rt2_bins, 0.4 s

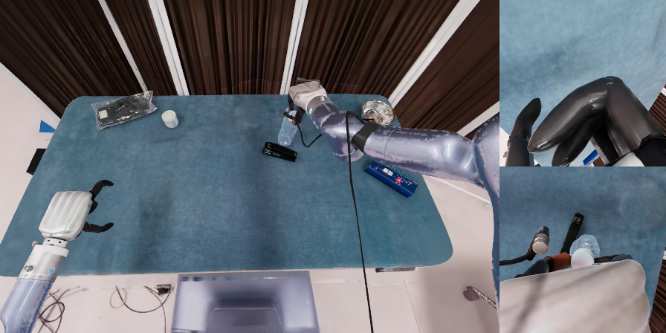R 606 -155 196, 6 19 -98, 99 7 8, 30, tips 2 94 118, -10 121 148, -15 76 83, -32 81 78, -49 78 72. L 350 358 149, 40 -44 -80, 89 -2 46, 95, tips 10 70 139, 22 153 144, 24 81 83, 41 86 74, 58 82 68. Camera 146 -1 725, 48 -2 -88, -3 -100 1

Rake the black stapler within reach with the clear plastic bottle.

0 121 154 145 130 109 122 255 128 128 128 128 128 128 128 128 128 128 128 128 128 128 128 128 128 128 128 128 128 0 128 128 128 128 128 128 128 128 128 128 128 128 128 128 128
